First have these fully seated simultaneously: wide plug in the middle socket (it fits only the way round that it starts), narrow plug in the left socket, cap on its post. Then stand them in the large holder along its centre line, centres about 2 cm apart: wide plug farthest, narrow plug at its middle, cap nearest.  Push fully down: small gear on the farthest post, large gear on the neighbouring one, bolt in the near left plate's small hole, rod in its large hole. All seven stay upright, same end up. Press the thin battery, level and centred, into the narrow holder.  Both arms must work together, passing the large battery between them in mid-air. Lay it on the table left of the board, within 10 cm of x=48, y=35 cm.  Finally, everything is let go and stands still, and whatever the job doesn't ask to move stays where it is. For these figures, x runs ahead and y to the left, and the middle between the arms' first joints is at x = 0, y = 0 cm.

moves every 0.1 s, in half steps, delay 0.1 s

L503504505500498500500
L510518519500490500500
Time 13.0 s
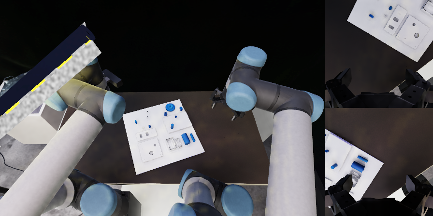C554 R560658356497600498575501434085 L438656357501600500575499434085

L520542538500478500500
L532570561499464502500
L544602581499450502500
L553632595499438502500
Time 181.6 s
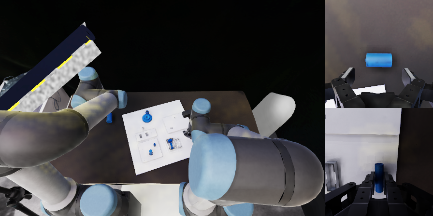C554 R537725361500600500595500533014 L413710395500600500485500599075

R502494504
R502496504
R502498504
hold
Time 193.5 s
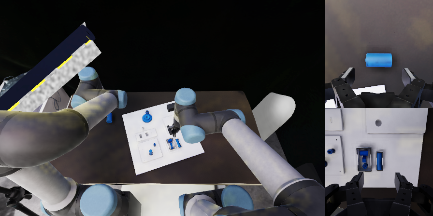C554 R517700353500600499595500531050 L413710395500600500485500599075

hold
hold
hold
hold
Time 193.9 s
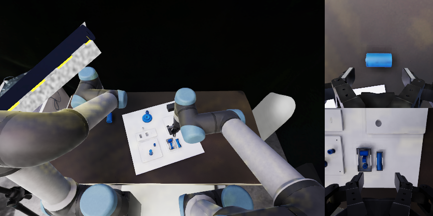C554 R517699353500600500595500531050 L413710395500600500485500599075

hold
hold
hold
hold
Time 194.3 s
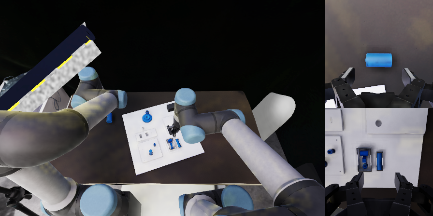C554 R517700353500600500595500531050 L413710395500600500485500599075

hold
hold
hold
hold
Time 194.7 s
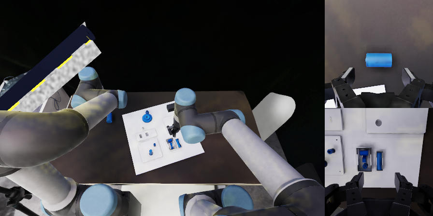C554 R517700353500600500595500531050 L413710395500600500485500599075

done
